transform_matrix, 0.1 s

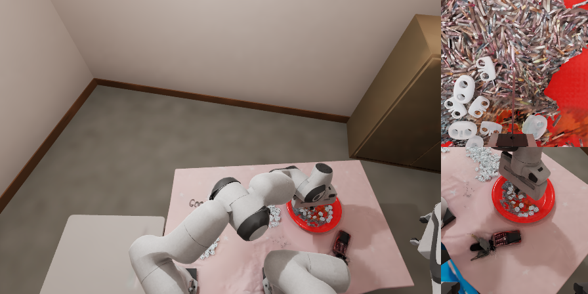R 113 -625 370, 21 24 -95, 74 -67 0, 78. L 319 -409 34, -25 -3 -97, 11 -99 0, 0. Camera -107 20 1199, 57 1 -82, -1 -100 -2
right matrix: 0.634 0.743 0.215 0.113 0.704 -0.670 0.237 -0.625 0.320 0.001 -0.947 0.370; gripper: 0.078
left matrix: 0.963 0.110 -0.246 0.319 0.105 -0.994 -0.031 -0.409 -0.248 0.004 -0.969 0.034; gripper: 0.000

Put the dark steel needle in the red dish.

left matrix: 0.964 0.110 -0.244 0.318 0.108 -0.994 -0.023 -0.408 -0.245 -0.005 -0.970 0.036; gripper: 0.021
